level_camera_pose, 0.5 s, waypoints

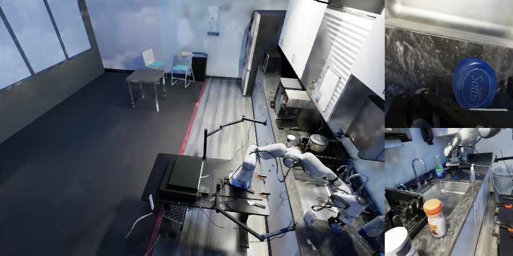R 1078 1471 710, -2 100 2, 100 2 -4, 87. Camera 1500, 0 61 79, 100 0 0
R770868428498600502600502496087

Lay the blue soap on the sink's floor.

R771872425499600501600501497083
